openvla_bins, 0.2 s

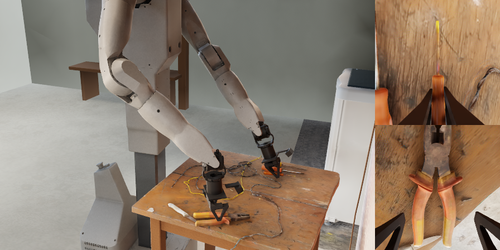R 106 322 1563, 8 92 39, 16 38 -91, 88. L 408 228 1909, 37 92 11, -36 25 -90, 14. Base. Camera 886, 0 -94 -34

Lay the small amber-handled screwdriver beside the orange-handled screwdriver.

128 128 128 128 128 128 254 128 128 128 128 128 128 0 128 128 128
